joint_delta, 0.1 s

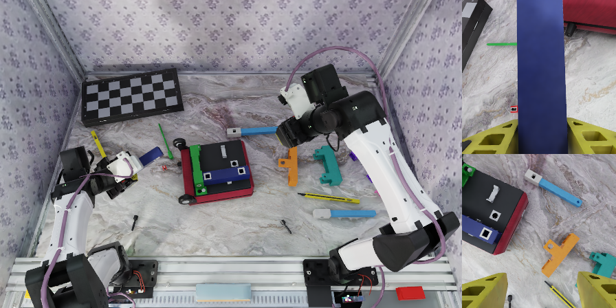R joints 25 81 96 -74 -4 -10, 289 -157 289, 43 28 -86, 57 -82 2, 51. L joints 17 57 32 -30 34 68, 264 292 116, 63 -38 -68, -74 -56 -37, 28. Camera -170 -2 953, 50 0 -86, 0 -100 0

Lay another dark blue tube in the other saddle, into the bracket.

R579567534587469431501 L355495461714505505486
